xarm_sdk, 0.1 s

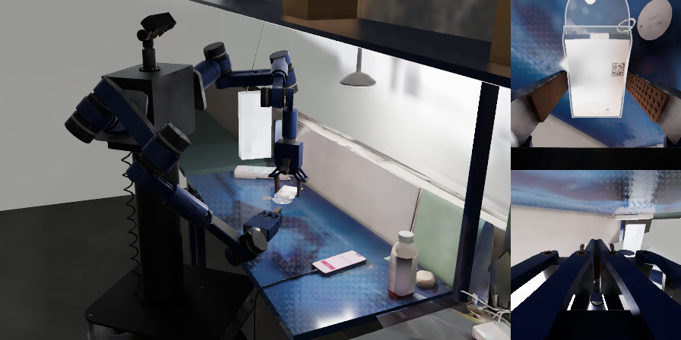R 425 -68 86, 5 100 -2, -100 5 1, 0. L 428 31 109, 0 0 -100, -100 6 0, 68. Camera 935 -1677 843, -32 88 -34, 94 34 0
right.set_servo_cartesian([425.4, -68.5, 85.8, 143.4, 88.6, -129.6])
right.set_gripper_position(0)
left.set_servo_cartesian([428.4, 31.1, 109.4, 179.8, 0.1, -93.4])
left.set_gripper_position(767)

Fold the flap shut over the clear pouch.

right.set_servo_cartesian([426.1, -54.4, 94.9, 140.3, 88.9, -132.7])
left.set_servo_cartesian([428.5, 30.9, 109.4, 179.8, 0.0, -93.4])
left.set_gripper_position(311)
